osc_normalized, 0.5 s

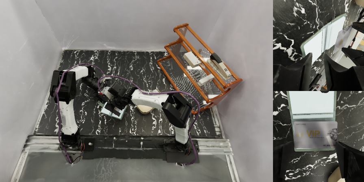R 218 72 62, 21 47 -86, 92 -39 1, 85. L 281 162 35, -28 -72 -64, -21 -60 77, 22. Camera -179 -40 931, 51 0 -86, 1 -100 1

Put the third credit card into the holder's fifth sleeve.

[0.017, 0.048, -0.019, -0.022, 0.013, -0.008, -0.76, 0.000, 0.000, 0.000, 0.000, 0.000, 0.000, 0.53]
